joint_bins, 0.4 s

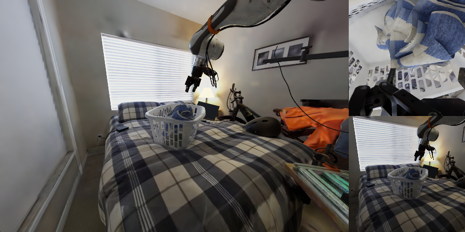R joints -1 32 -46 -88 37 127 -35, 613 -453 392, 34 -12 -93, 37 93 1, 85. Camera 470 332 415, 30 -92 -24, -95 -31 0

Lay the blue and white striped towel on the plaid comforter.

128 128 128 129 127 128 129 255
